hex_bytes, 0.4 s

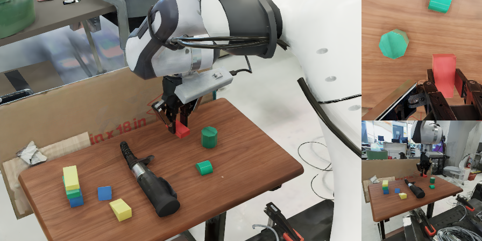R -7 768 948, -1 100 0, -78 -1 -62, 28. Camera 839, 0 62 78, 100 0 0

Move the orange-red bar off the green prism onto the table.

7209538F97F4807A54FF1
